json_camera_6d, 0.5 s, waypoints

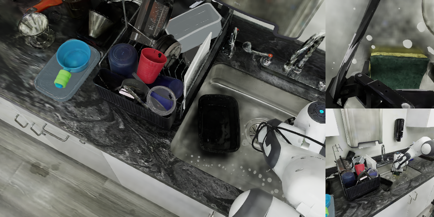R 484 130 1184, 16 35 92, -30 -87 39, 84. Camera 1000, 0 -40 -92
{"arm": {"position": [0.484, 0.130, 1.184], "rotation": [-0.939, 0.342, 0.032, -0.304, -0.871, 0.386], "gripper": 0.084}}

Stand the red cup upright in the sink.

{"arm": {"position": [0.489, 0.127, 1.180], "rotation": [-0.939, 0.343, 0.036, -0.304, -0.873, 0.381], "gripper": 0.083}}
